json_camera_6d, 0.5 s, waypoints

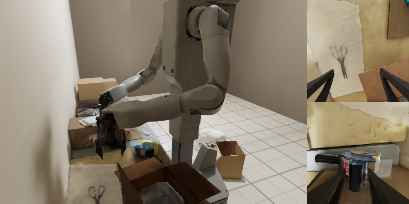R -331 193 1228, -4 99 12, -96 -1 -28, 45. L -200 261 899, -1 90 43, 98 -8 18, 90. Base. Camera 745, 0 -94 -34
{"right": {"position": [-0.331, 0.193, 1.228], "rotation": [0.276, 0.124, -0.953, -0.960, -0.007, -0.279], "gripper": 0.045}, "left": {"position": [-0.200, 0.261, 0.899], "rotation": [-0.200, -0.427, 0.882, 0.980, -0.076, 0.185], "gripper": 0.090}, "base": [0.000, 0.000, 0.000]}

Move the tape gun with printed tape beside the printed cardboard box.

{"right": {"position": [-0.332, 0.191, 1.227], "rotation": [0.277, 0.128, -0.952, -0.960, -0.014, -0.281], "gripper": 0.000}, "left": {"position": [-0.200, 0.261, 0.899], "rotation": [-0.200, -0.427, 0.882, 0.980, -0.078, 0.184], "gripper": 0.090}, "base": [0.000, 0.000, 0.000]}
